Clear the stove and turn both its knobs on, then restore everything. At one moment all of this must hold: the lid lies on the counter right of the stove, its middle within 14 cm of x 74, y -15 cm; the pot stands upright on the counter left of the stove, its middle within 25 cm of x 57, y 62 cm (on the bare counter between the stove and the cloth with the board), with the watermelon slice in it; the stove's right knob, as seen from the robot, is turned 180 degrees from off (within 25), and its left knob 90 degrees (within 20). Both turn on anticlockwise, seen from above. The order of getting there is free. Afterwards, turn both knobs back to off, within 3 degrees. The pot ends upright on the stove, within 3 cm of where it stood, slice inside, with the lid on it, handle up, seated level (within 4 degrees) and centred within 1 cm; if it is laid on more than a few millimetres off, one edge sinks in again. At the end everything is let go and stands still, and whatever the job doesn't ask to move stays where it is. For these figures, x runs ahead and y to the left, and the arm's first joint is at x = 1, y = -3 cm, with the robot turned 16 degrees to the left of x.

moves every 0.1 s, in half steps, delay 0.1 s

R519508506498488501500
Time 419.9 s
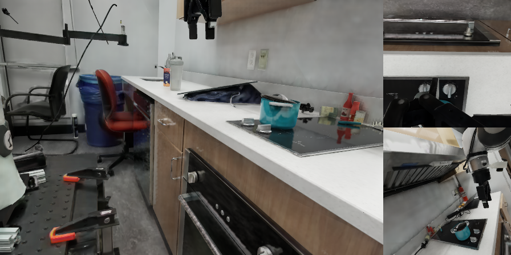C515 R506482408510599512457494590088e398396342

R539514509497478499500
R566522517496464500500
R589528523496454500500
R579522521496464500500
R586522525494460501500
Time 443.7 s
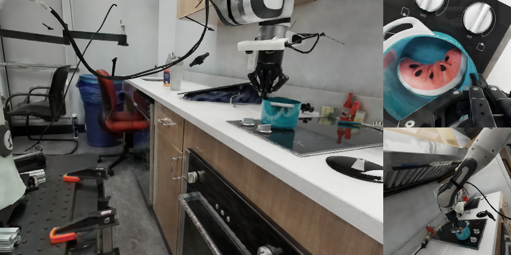C515 R561522436501600500426501568003e460424377

R495504498
R497504499
R497504499
R497504499
R497504499
R497504499
R497504499
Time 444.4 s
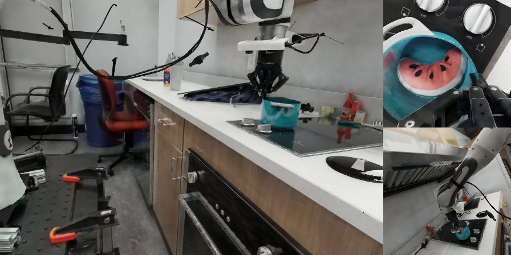C515 R561522435501600500426501568003e459423377

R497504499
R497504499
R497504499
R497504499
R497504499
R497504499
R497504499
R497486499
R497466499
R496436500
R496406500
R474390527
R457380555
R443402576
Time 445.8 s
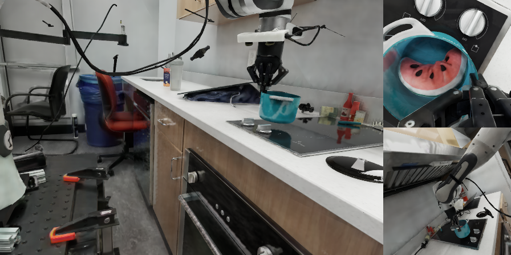C515 R557513437499600501426499567003e457421376

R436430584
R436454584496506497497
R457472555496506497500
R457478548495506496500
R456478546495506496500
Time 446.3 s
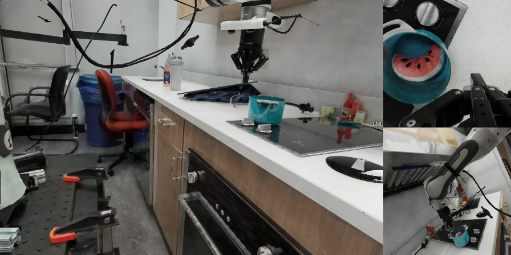C515 R546508451498600502425497566000e453418378

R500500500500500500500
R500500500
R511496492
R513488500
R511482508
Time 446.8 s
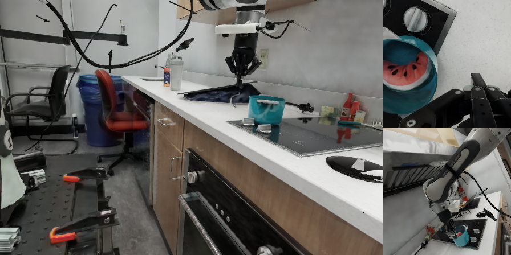C515 R542511451496600501425497566000e452418379

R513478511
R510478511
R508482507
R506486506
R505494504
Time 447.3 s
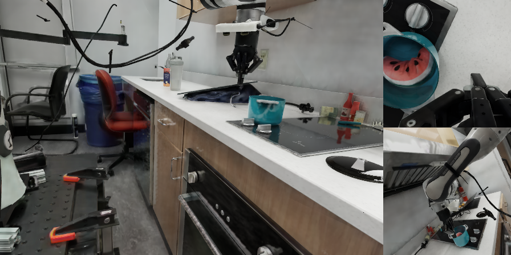C515 R544508452498600502425497566000e452418379

hold
hold
hold
R502504499
R502504499
R511504490498500501514
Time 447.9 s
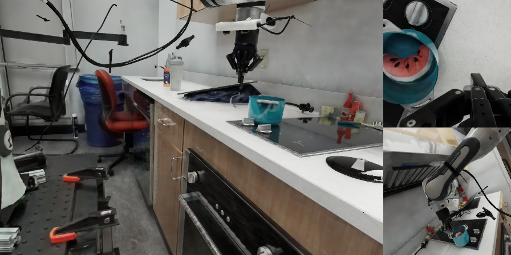C515 R544508453499600503425497566002e452418379

R522502482496500500510
R530502475496500500525
R533502473496500500516
R532502474496498500514
R529502478496498500506
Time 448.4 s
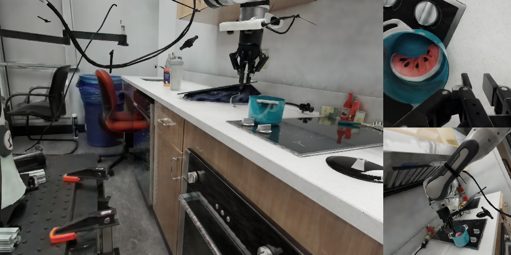C515 R548508450500600502425499566028e453418379

R522502482
R520500483496498500511
R519500481496498500510
R521500480496498500507
R522500477
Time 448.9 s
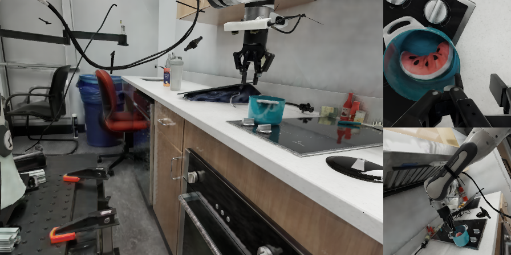C515 R551508448500600501425499566038e454419379

R518502479
R514502484
R510502488
R506502490
R506502490
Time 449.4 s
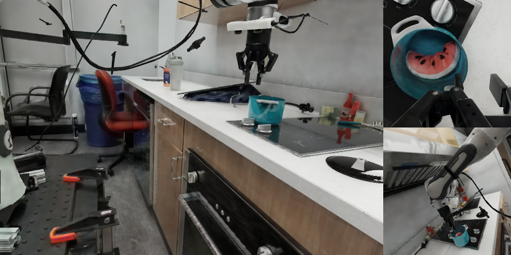C515 R553508447500600501425500566038e455420379

R504502491
R505502493
R503502496
R502500499
hold
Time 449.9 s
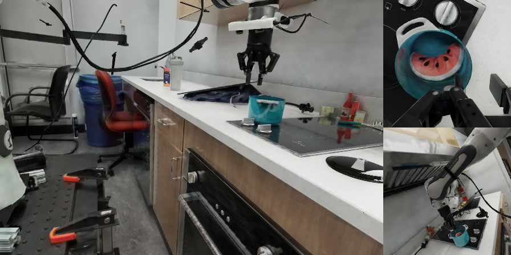C515 R553508445500600499425500566038e455421379

hold
hold
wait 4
R497520499
R496540500
R496556502
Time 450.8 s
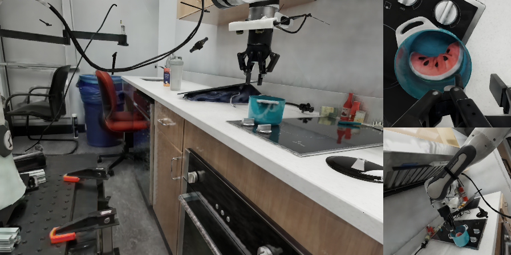C515 R553509446499600499424500565038e456421379

R496562502
R499558503
R501546502504502495500
R501534502503502494500
R500526500503502494500
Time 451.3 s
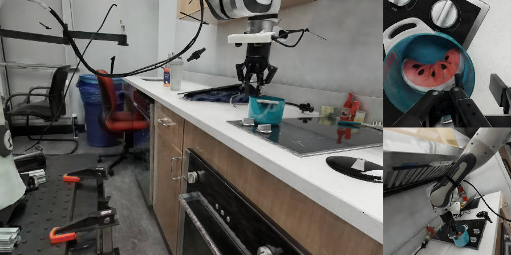C515 R553519446498600498424500565038e458424380

R498524501504502495500
R498524501
R498526501
R500526500
R501520502
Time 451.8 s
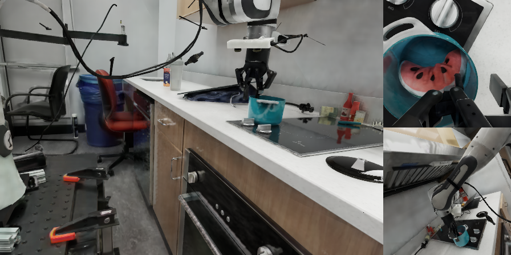C515 R553522446498600499424500565038e458424380

R499514503504502495462
R499510503504500495462
R499506503504500495465
R498506501503502496475
R500506500503502496484
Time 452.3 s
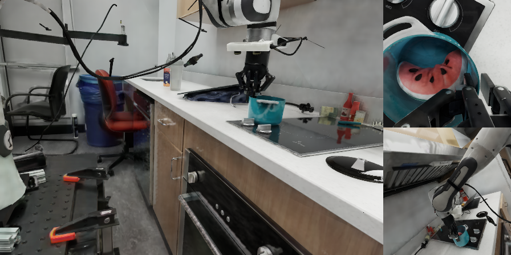C515 R553523446499600499424500565007e458424380

R497504499503502496493
R495506498
R494506497
R494506497
R494506497
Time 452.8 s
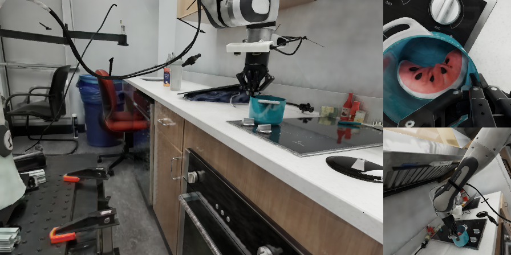C515 R554523446501600500424500565004e458424380

R494506497
R494506497
R495506498
R495506498
R495506498
R495506498
R495504498
R495504498
R495504498
R495504498
R495504498
R495504498
R495504498
R495504498
R495504498
R495504498
R497486499
R497468499
R498448501
R501426502
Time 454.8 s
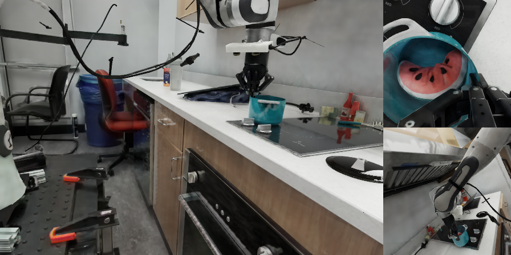C515 R553522446501600501425500566003e457422379

R499406503
R504388507
R486390525
R468398546
R458416554
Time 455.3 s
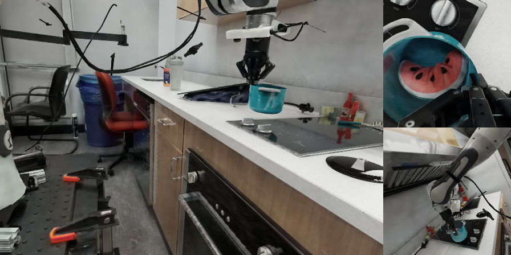C515 R551511447501600501425500566003e455420379

R448438564
R443454567
R438464567
R453468548
R452468546
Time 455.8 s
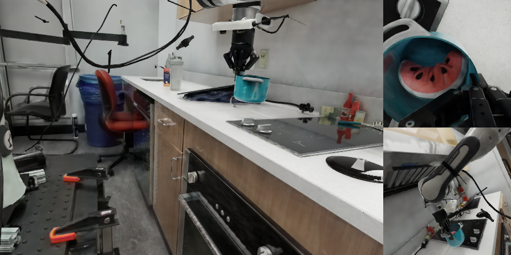C515 R540507460500600502425499566003e451418381

R449466545
R441466551
R453466539
R450466542
R447468546
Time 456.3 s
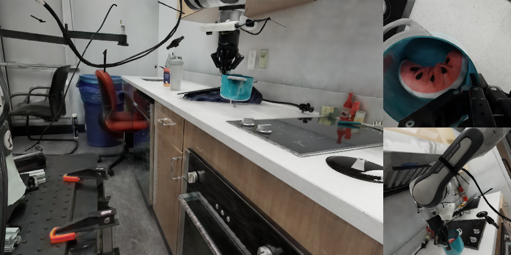C515 R530507470499600502425498566003e448418384

R439470552
R454470540
R463496533
R475518525
R482534521
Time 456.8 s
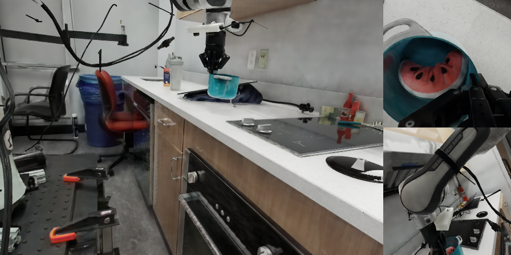C515 R519509478498600500425498566003e445418387

R494542519
R505540518
R513530516
R516520514
R516512514
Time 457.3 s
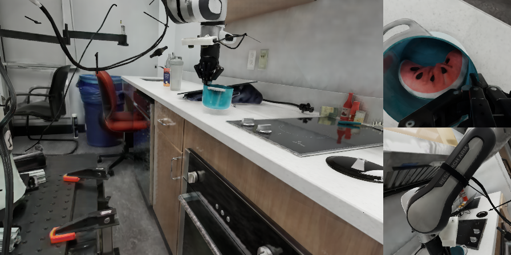C515 R517520478498600500425499566003e446420388

R516504514502500495497
R519496515
R519494515
R519494515502500495497
R519498515
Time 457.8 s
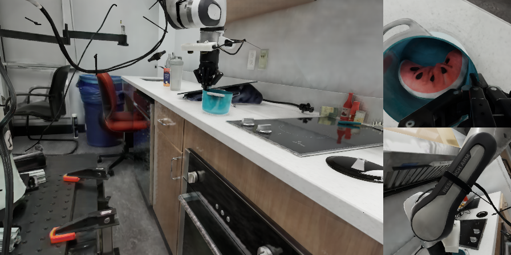C515 R516523478498600500425499566003e446420389

R518504513
R518506513
R518506513
R515504512
R515504512
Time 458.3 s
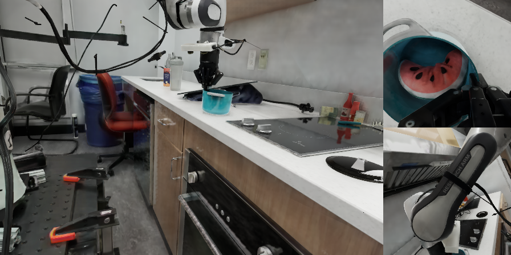C515 R517523479499600500425499566003e446420389

R515504512
R515504512
R515504512
R513504511
R510504511
R509502509
R509502509
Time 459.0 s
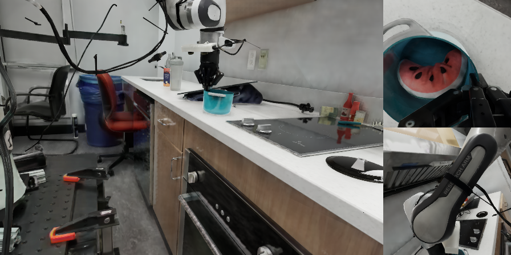C515 R518523479500600500425500566003e446421389

R508502507
R506502506
R505502504
hold
hold
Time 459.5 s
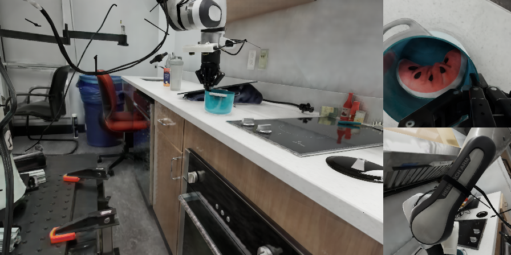C515 R519524480501600501425500566003e447422390

hold
R496500497
R496500497
R496500497
R496500497
R496500497
R496500497
hold
R497498499
R497498499498498501514
R497498499498498501514
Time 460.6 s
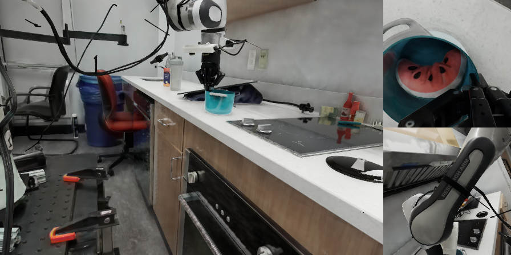C515 R519524481501600501425500566004e447422390

R496498497498498501512
R499488498
R502478499
R501476497
R497480495
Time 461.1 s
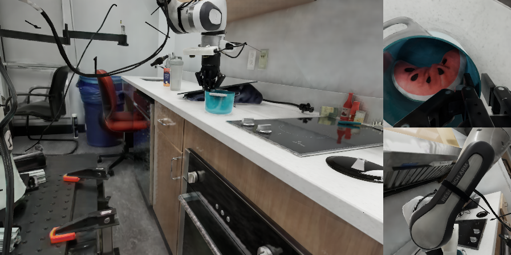C515 R520525482501600501425500566017e448423391

R495486491
R492490489
R493494490
R494498492
R494480492498500501513
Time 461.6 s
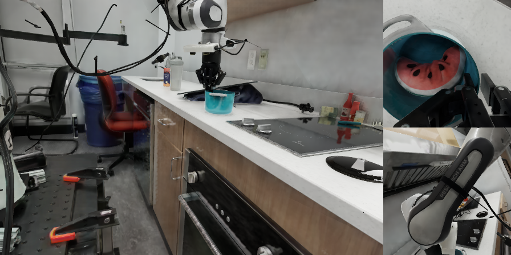C515 R519523481500600500424500566017e447422390

R495462491498500501513
R502430483500504500511
R509402475
R524420451502512499500
R535448434503518501500
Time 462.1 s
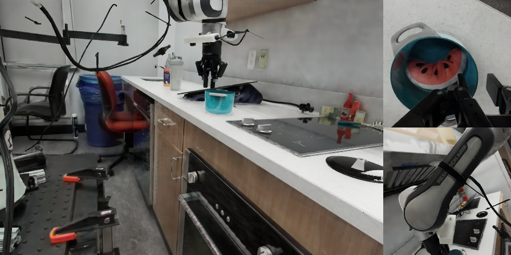C515 R520512477501600499425502567031e445419387

R541480419501522502500
R527506436502520504500
R523514436503522505507
R520512435505522504507
R525508428506526503500
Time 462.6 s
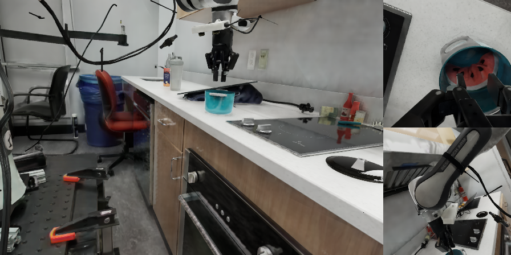C515 R529509462501600497433503574038e445415382

R519504447507522501500
R523502445507524501500
R525504444509524500500
R531506434509526500500
R524508451508522498500
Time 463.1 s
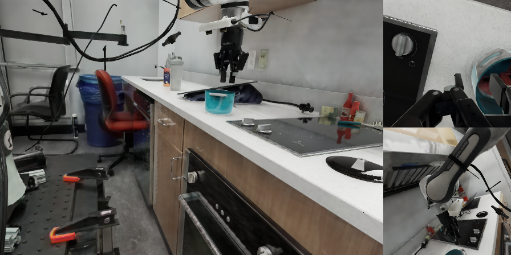C515 R534508450500600496440503580038e445412378

R527506447508524498506
R528506447510524497506
R534506437510528497500
R528506454510522497500
R528518451508524498500
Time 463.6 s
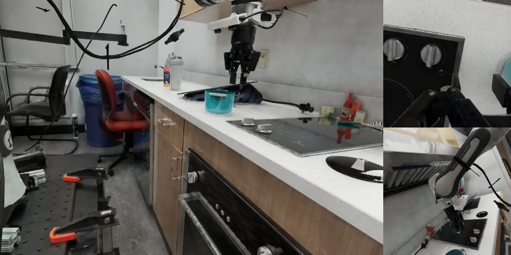C515 R540509436500600496450503586044e445411373

R528528451508528498500
R534538444508530498500
R531562452510524497500
R525578466510518497500
R517586482508512498500
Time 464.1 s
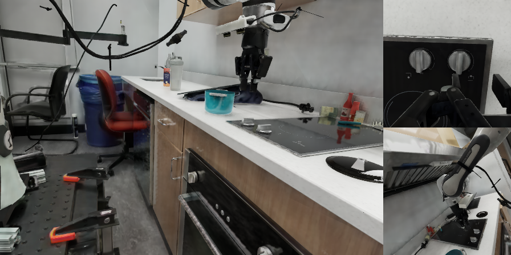C515 R545514425499600497460503592044e446410371

R512572498508508498500
R514566509507506496500
R514558513507506496500
R512554514507506496500
R512546514507506496500
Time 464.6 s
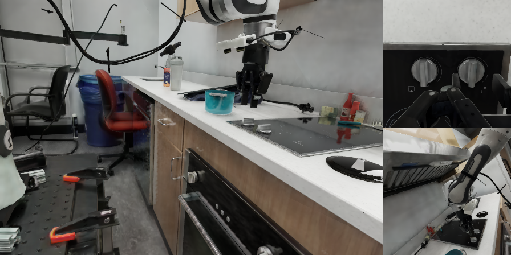C515 R545525422499600496461503592044e449412372

R512542514508506498495
R512538514508506498495
R512536514508506498500
R512536514507504496493
R512536514507504496493
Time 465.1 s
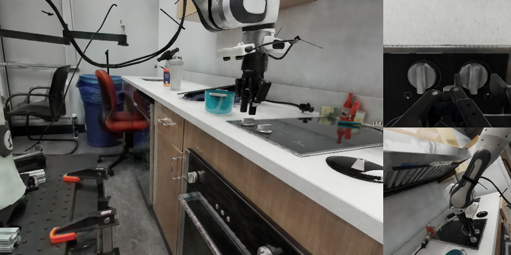C515 R545529423499600497461503592034e450414373

R512536514507504496495
R512532514507504496500
R512526514507504496500
R512520514508504498500
R510516515508504498500
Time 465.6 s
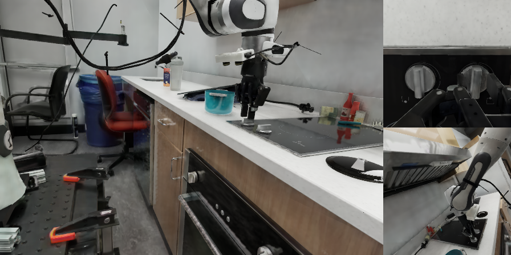C515 R546532423499600497461503592032e451415373

R510516515508504498500
R508514511506504499500
R506512506
R502506504
R502502504
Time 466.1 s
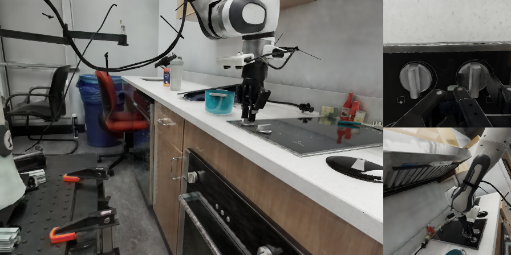C515 R547534424500600500463500593032e452415373

hold
R499496503
hold
hold
R502496499
R502496499
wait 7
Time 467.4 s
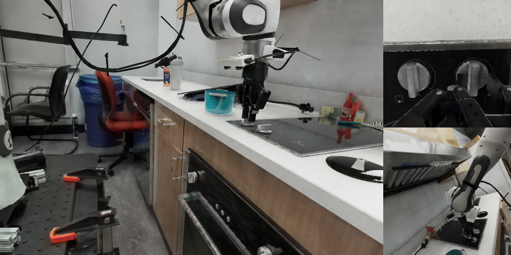C515 R547534424500600500463500593032e452415373

R499500498500500500468
R497500499500500500468
R497500499500500500472
R497500499500500500481
R497500499500500500490
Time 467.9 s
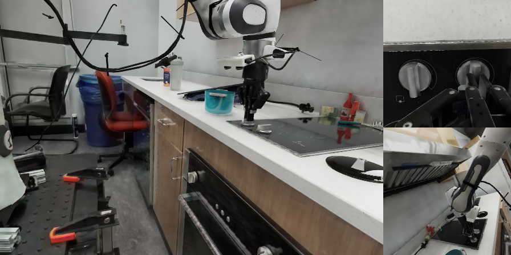C515 R547534424500600500463500593010e452415373

R497500499500500500490
R497500499500500500490
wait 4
R497500499500484500490
R497500499500468500490
R497500499500432500490
R497500499500402500490
R497500499500384500490
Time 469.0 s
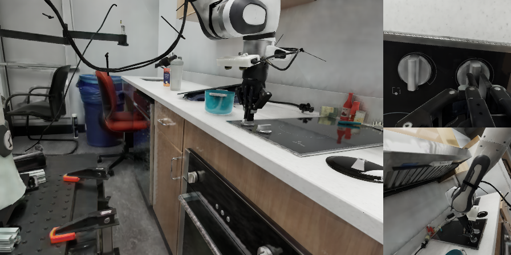C515 R547534424500600500435500576010e453415372

R497500499499374498490
R497500499499370498490
R497500499499368498490
R499500498499368498490
R499500498499368498490
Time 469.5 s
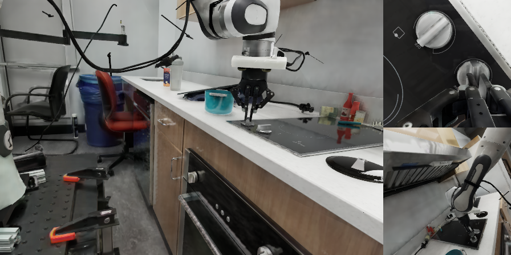C515 R547534425500600501401500514010e454415369

R499500498499394498490
R499500498499420498490
R499500498500452500490
R501500497500472500490
R501500497500484500490
